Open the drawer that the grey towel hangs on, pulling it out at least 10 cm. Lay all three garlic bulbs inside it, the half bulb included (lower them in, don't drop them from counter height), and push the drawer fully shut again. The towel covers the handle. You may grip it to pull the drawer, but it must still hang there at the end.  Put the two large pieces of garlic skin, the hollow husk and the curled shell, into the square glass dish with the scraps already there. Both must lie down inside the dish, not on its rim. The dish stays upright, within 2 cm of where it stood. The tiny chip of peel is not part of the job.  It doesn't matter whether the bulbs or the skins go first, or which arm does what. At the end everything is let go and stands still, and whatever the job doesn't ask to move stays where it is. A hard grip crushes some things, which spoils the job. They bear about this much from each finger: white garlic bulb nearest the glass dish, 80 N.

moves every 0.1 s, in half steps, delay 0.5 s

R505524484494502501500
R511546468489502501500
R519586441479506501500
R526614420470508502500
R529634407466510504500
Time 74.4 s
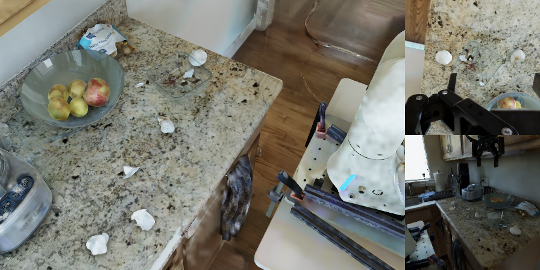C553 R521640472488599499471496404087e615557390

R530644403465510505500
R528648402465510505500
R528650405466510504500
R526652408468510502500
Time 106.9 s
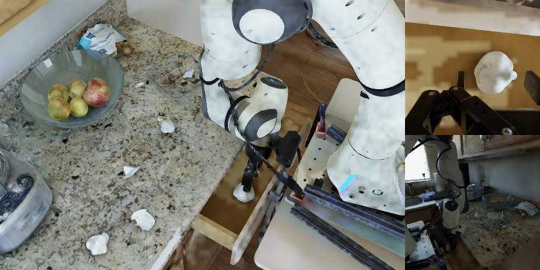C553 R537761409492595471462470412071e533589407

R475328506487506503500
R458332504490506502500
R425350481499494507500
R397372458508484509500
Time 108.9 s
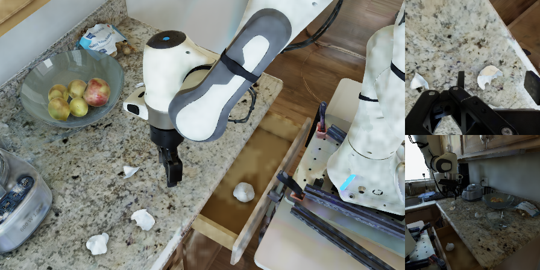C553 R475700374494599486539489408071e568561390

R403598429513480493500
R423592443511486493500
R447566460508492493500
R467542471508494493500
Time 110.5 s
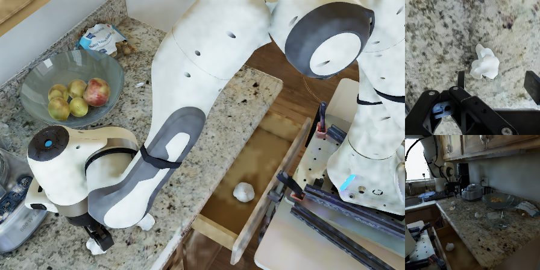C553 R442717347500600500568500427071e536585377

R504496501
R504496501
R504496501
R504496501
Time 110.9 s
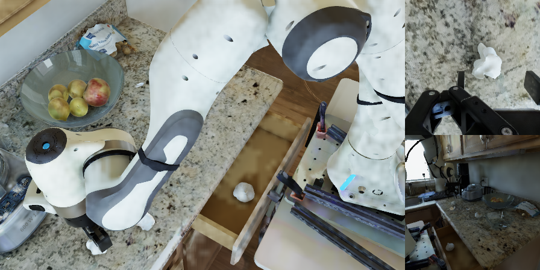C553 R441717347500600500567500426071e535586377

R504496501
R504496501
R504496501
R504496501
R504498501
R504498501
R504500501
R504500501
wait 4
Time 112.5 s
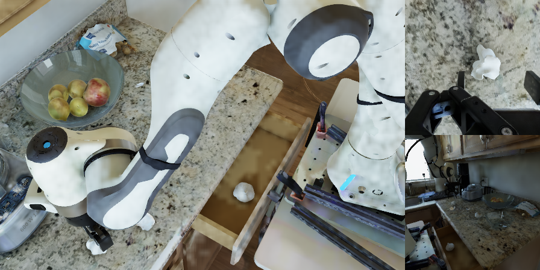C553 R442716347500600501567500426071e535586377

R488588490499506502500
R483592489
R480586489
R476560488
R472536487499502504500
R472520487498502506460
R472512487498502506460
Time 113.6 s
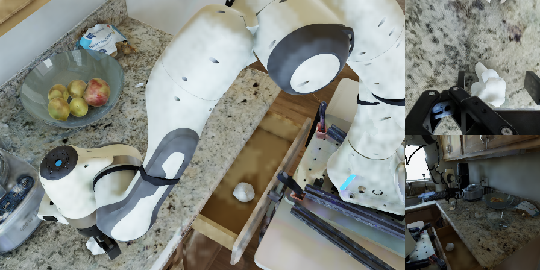C553 R444730348502600501566499424068e531592376

R491514495499502502461
R496514499500500500461
R500514500
R500514500
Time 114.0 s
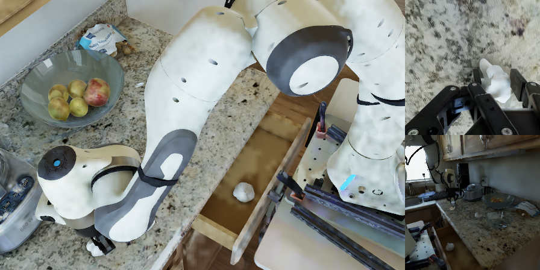C553 R442730347501600500565500424039e531593376

R502512501
R502512501
R505486504
R506458505
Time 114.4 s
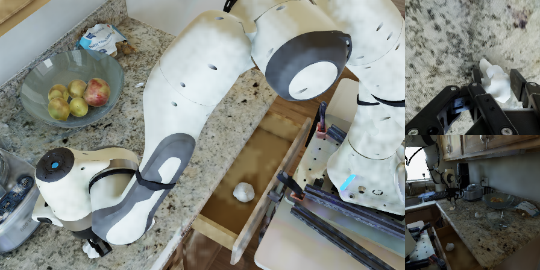C553 R441730346500600500565500424039e531594375

R525422520498504499490
R545386536497510500490
R591392569494520498490
R634410598491530495490
R667442617487538494490
R680464627485542496490
R686476630485542496490
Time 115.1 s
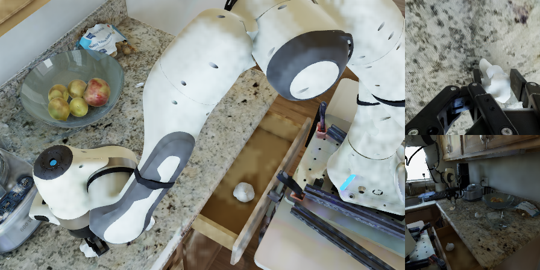C553 R439725347498600499563501422039e533590376

R686478627484540497490e614408572
R681474623484540497490e617416566
R678472620484540497490
R675472618485538496490
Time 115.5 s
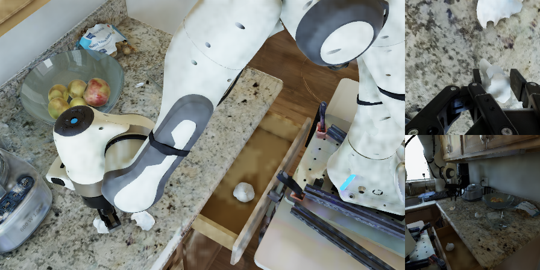C553 R453717360499600493547495412039e543578381

R673472614485538496490
R671474610485538496490
R669474609485538496490
R667476609485538496490
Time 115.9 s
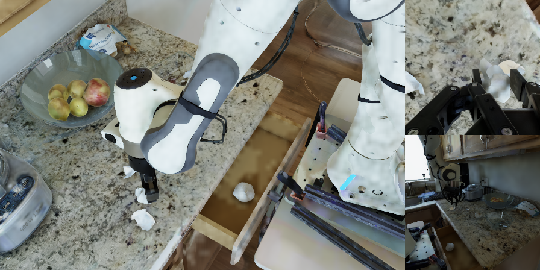C553 R475718379499599485523486404039e553568390

R666476606484538495490
R664476599481540492490
R662476595478540492490
R659480587478538492490
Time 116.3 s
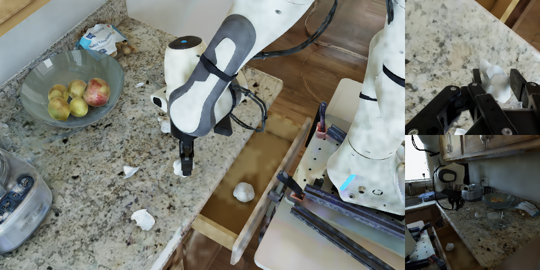C553 R497718398499598478499478402039e564562396

R657484583478536492490
R641514545483526496490
R623544507487516500490
R591572470492504501490
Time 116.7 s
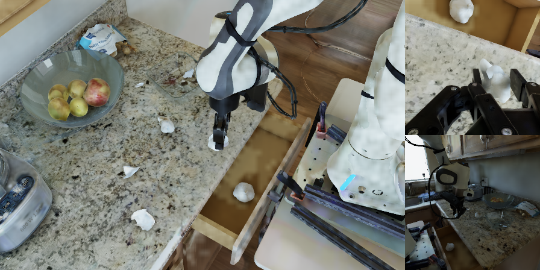C553 R518718417498596473475473407039e574559401

R567592459
R545610464503492497490
R531620468505488497490
R514628473508488496490
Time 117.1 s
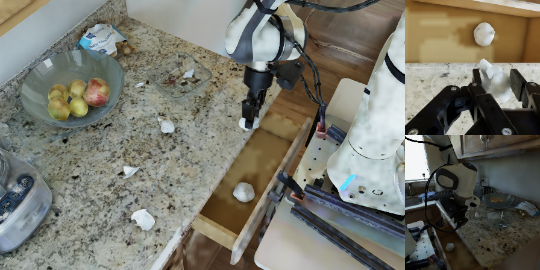C553 R538719430494594466457467416039e577559407

R505634478510490498490
R499628482512492494490
R497622485515496494490
R498602490514498496490
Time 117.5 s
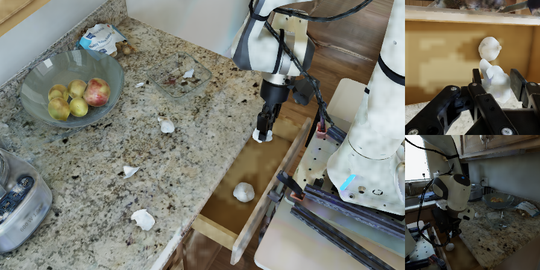C553 R545732425491594466455466417039e565564411

R499584492511498496490
R501568496510498498490
R503558497508498499490
R504552498508498499490
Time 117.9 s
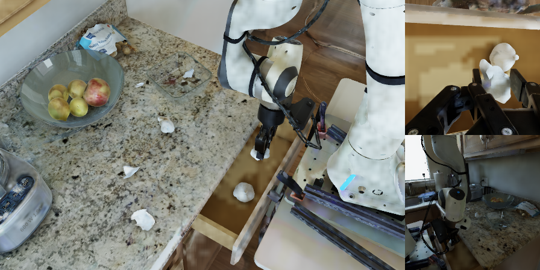C553 R544749422493596472456472415039e546578417

R506550499506498499490
R504550498506500499490
R503550497
R501536496
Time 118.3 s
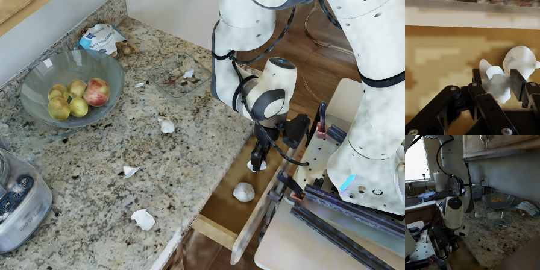C553 R543761421493597477454477415039e535590418

R502520494
R501506496499498504515
R499498494501498506515
R499494494501498506515
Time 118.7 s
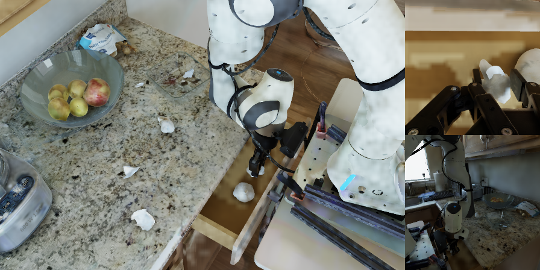C553 R543768421495598481452481415039e530597418

R501494493499498504509
R502494491
R503494493
R505494494
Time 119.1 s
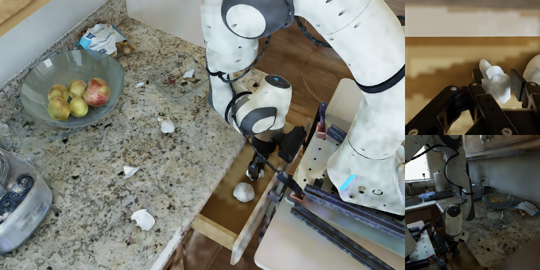C553 R544772421495598482451482415045e527601417

R503494497
R501494498
R497494500
R497494500
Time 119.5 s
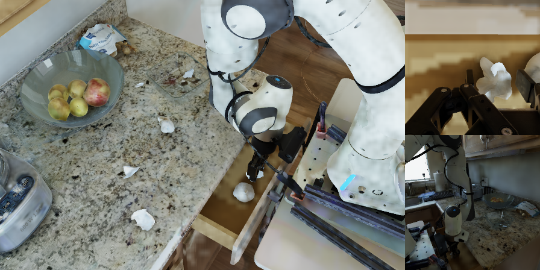C553 R543772421494598482452481414054e527601417

R497494500
R497494500
R497494500
R497496500
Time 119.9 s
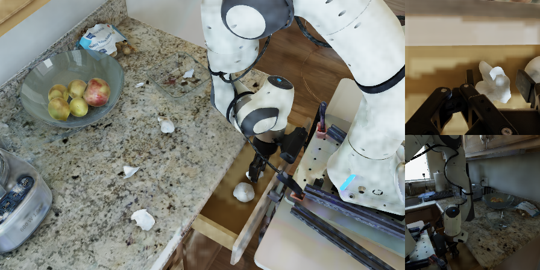C553 R544772420494598481453481414054e527601417

hold
hold
hold
hold
hold
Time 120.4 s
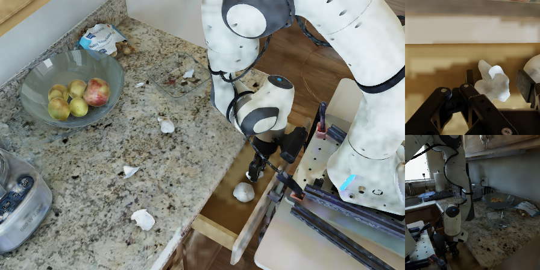C553 R544771421493598481453480414054e528601417

R502476501497498500500
R503450503494494501500
R505418504490492500500
R505396507488492498500
R510378510484492500500
R514368514483492502500
R516356518484496500500
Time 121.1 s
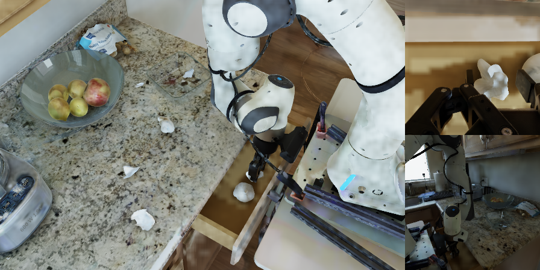C553 R544770420493598481454480414054e530598417

R513348516486502501500
R504346514489504501500
R497346510490506502500
R475350515492506501500
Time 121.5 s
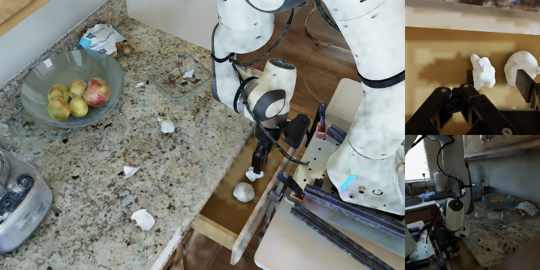C553 R545756422495596472459472413054e540585418

R455352520496506499500
R407374525507514495500
R369398528515520491500
R339432524523528488508
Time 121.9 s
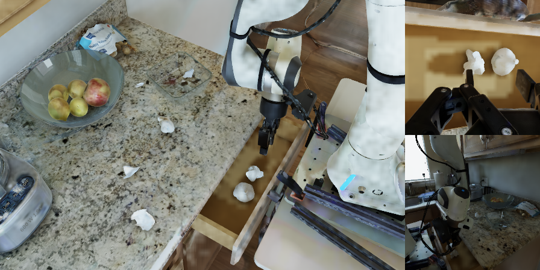C553 R547737426496594466459467415054e559568415

R319460521527534483508
R312482523531536481509
R310496529535538482500
R309510533534538484506
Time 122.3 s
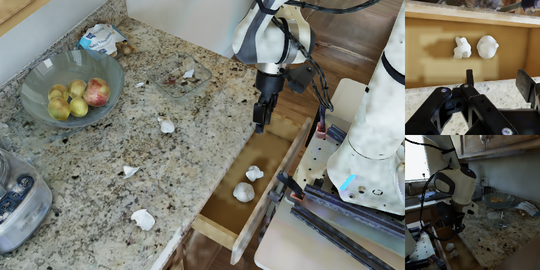C553 R538718430495594466454467417054e578558407

R305520535534540486500
R316536534530536488505
R326548531528530491500
R355554530521522494500
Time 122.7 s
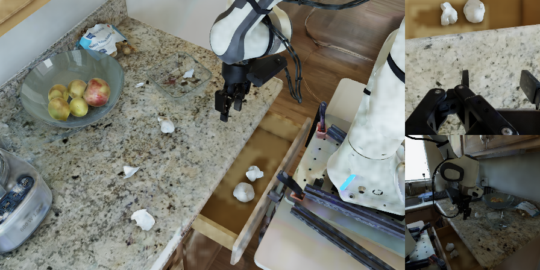C553 R513710431496598479438481424065e578558403

R381554530517516495500
R417544526513510497500
R442532520511504499500
R460522514508502499500
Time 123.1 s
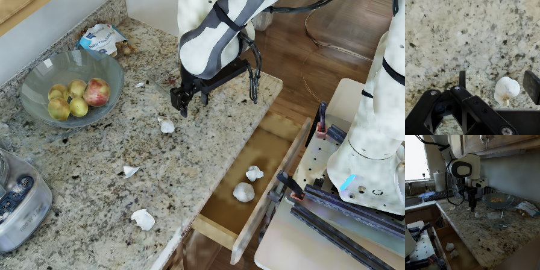C553 R490710434499600492424494435070e566562403

R470514509508500499500
R471512507507500501500
R472512506507500501500
R475512503506500499500
